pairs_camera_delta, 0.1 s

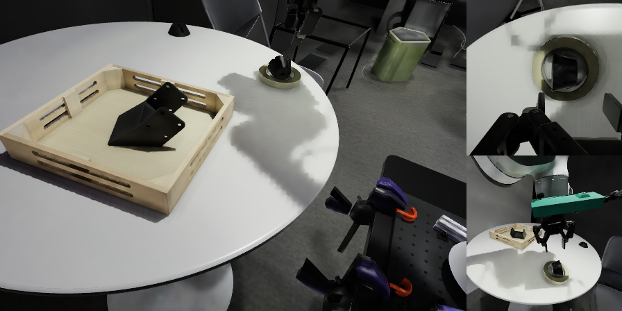R 139 -285 665, -13 54 83, 15 84 -52, 63. Camera 366, 9 -73 -68

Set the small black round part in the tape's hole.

done
